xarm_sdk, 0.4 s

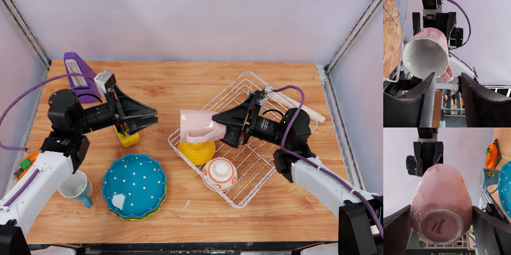R 327 -65 269, 37 93 0, -1 0 -100, 75. L 329 98 314, 38 -92 -3, 1 -3 100, 33. Camera -14 13 891, 47 -2 -88, 0 -100 2
right.set_servo_cartesian([327.3, -64.9, 269.1, -89.9, 0.4, -21.7])
right.set_gripper_position(696)
left.set_servo_cartesian([328.8, 97.9, 313.9, 91.8, 0.0, 22.6])
left.set_gripper_position(303)

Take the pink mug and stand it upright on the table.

right.set_servo_cartesian([329.6, -64.7, 269.9, -89.9, 0.5, -22.4])
right.set_gripper_position(321)
left.set_servo_cartesian([328.7, 97.9, 312.6, 92.1, 0.4, 22.6])
left.set_gripper_position(315)
